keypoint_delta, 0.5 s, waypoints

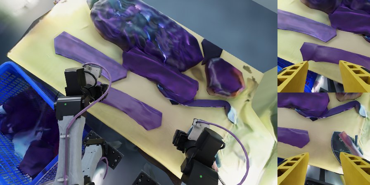R 199 686 6, 15 89 42, 94 1 -35, 62. L -179 684 218, 10 84 53, 98 1 -20, 61. Camera 888, 0 96 26, 100 0 0

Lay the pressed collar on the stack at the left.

R475534518507492507490491523 L464537507476484535493483514
